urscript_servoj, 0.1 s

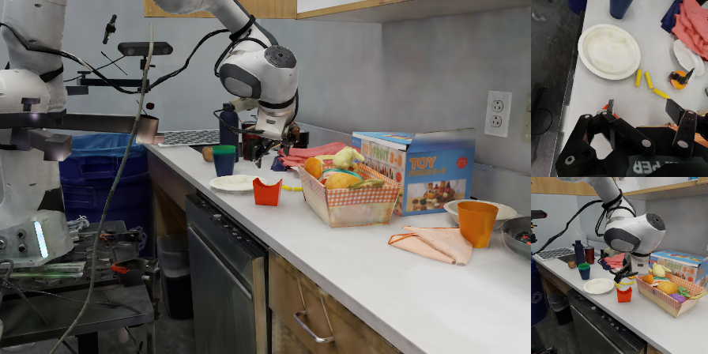R joints -22 14 19 -127 52 137 36, 580 78 115, 18 59 -78, 96 8 28, 84. Camera 90 -1118 372, 36 91 -23, 93 -37 0
servoj([-0.3864, 0.2379, 0.3402, -2.2089, 0.9047, 2.3977, 0.6275])
rq_move(11)

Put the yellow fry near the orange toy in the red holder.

servoj([-0.3003, 0.3325, 0.3245, -2.0770, 0.6525, 2.4484, 0.6918])
rq_move(132)
